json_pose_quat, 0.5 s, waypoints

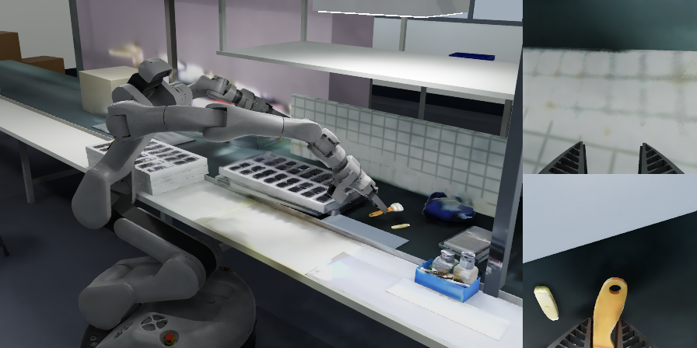R 778 115 73, 53 44 -72, -64 77 0, 18. L 298 560 228, 67 58 -46, -72 67 -20, 43. Camera 974 -1606 810, -32 88 -34, 94 34 0
{"right": {"position": [0.778, 0.115, 0.073], "rotation": [0.349, -0.318, 0.873, 0.126], "gripper": 0.018}, "left": {"position": [0.298, 0.560, 0.228], "rotation": [0.503, -0.388, 0.762, 0.126], "gripper": 0.043}}

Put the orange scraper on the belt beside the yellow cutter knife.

{"right": {"position": [0.778, 0.116, 0.057], "rotation": [0.348, -0.317, 0.873, 0.127], "gripper": 0.015}, "left": {"position": [0.298, 0.560, 0.227]}}
